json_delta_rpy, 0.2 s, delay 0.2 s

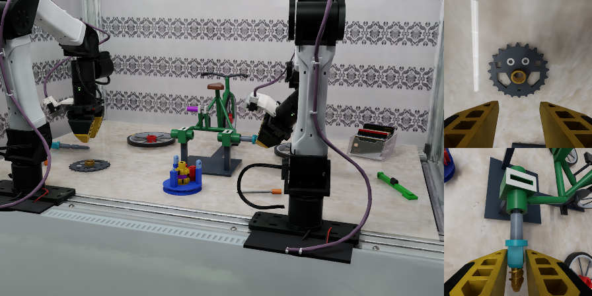R 297 -149 95, 26 66 -70, 92 6 39, 16. L 226 289 83, 1 -1 -100, 98 19 1, 40. Camera -865 -412 398, 92 29 -27, 30 -95 1

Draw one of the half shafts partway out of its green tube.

{"right": {"grip": 0.00}, "left": {"position": {"x": -0.6, "y": 0.2, "z": -1.3}, "grip": 0.44}}
